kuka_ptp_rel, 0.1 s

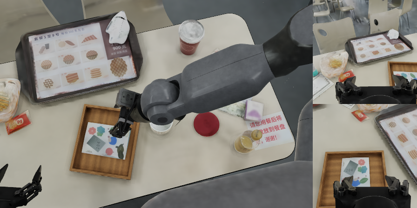R joints 33 64 -97 110 100 -24 18, 391 83 122, 19 45 -87, 93 -37 1, 79. L joints 117 -69 -73 -137 -24 34 32, 289 330 216, 77 -22 -60, -27 -96 0, 89. Camera 111 10 1080, 30 -7 -95, -22 -98 0

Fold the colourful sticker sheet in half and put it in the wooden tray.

R: PTP_REL {A1 0.54, A2 -0.31, A3 0.15, A4 0.31, A5 0.57, A6 -0.52, A7 -0.15}
R: GRIP(89.0)
